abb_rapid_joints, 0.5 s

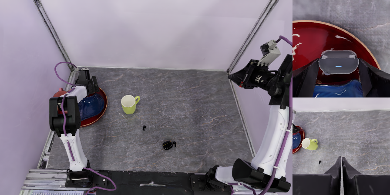R joints -22 82 113 -63 -40 1, 336 -312 430, 83 38 -40, 24 -90 -35, 0. L joints 7 122 82 -8 -10 -9, 518 389 42, 64 25 -73, 34 -94 -2, 68. Camera -101 24 939, 54 0 -84, 2 -100 1
T_ROB_R: MoveAbsJ [-21.7,82.4,113.2,-62.9,-40.2,0.9], vmax, fine, tool0;
T_ROB_R: g_MoveTo 0.0;
T_ROB_L: MoveAbsJ [6.8,121.5,82.1,-7.9,-10.2,-9.1], vmax, fine, tool0;
T_ROB_L: g_MoveTo 68.2;

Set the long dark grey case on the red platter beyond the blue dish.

T_ROB_L: MoveAbsJ [6.9,124.2,81.5,-5.2,-10.1,-8.9], vmax, fine, tool0;
T_ROB_L: g_MoveTo 80.7;
